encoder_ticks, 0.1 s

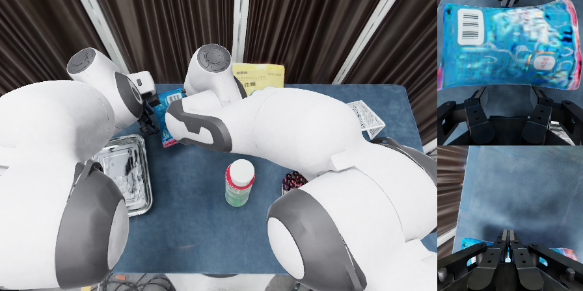R joints 16 46 13 -94 -3 156 48, 665 106 63, 21 24 -95, -89 -35 -28, 1. L joints -16 33 17 -115 -39 145 53, 615 230 53, 8 -22 -97, -92 -39 1, 60. Camera 200 -1 863, 39 3 -92, 3 -100 -2
2231,2567,2191,975,2015,3822,2599,1,1867,2420,2240,745,1600,3695,2649,60

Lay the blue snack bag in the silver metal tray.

2300,2513,2164,906,2009,3840,2694,0,1871,2352,2248,663,1604,3710,2694,60
